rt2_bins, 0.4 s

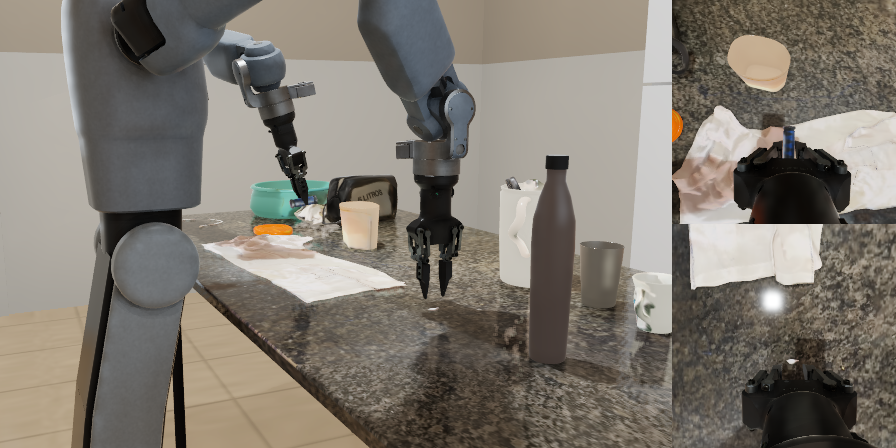R 392 -355 33, 0 -1 -100, 100 1 0, 32. L 366 108 127, 28 -4 -96, -5 -100 3, 19. Camera -231 -1257 331, 44 88 -17, 90 -44 0

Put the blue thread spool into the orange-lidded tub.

0 128 128 128 128 128 128 179 162 145 130 138 120 34 255
